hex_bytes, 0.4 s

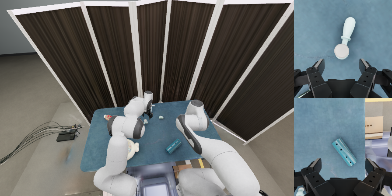R 291 849 459, 2 100 0, 3 0 -100, 85. L -32 1041 726, -9 99 -14, -87 -1 50, 68. Camera 1149, -2 72 70, 100 2 0

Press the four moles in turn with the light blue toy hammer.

8008008008008008000008287E5A087FE806817333
